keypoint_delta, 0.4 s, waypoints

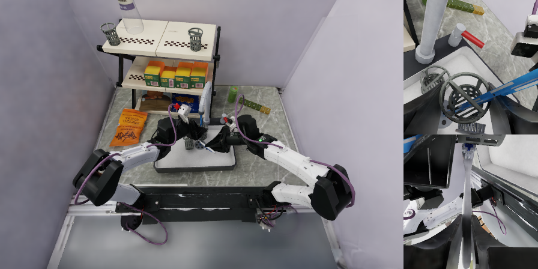R 45 666 337, -87 45 21, 39 88 -26, 13. L 9 686 445, 75 16 64, 63 -45 -63, 57. Camera 864, 2 86 51, 100 -2 0

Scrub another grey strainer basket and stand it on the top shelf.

R495507509507518498498495503 L501499499475514525528477474
